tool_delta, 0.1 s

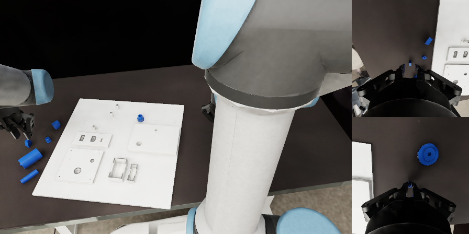R 126 670 583, 0 100 1, 100 0 1, 11. L -483 647 537, 0 100 -1, 99 0 -11, 32. Camera 708, -2 74 68, 100 2 0

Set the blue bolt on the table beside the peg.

R499500500500500499515 L500500500500500500499
